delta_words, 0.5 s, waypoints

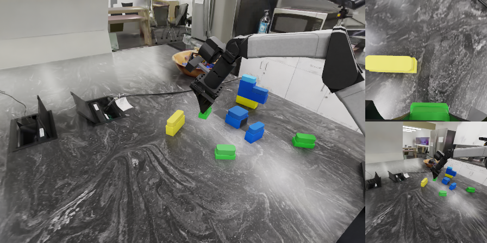R 97 382 626, -45 87 20, 44 2 90, 55. Camera 460, 1 58 81, 100 -2 0

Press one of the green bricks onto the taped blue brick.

R right 90 up 50 away 15 tipaway 1 cw 18 tipleft 1 close 10
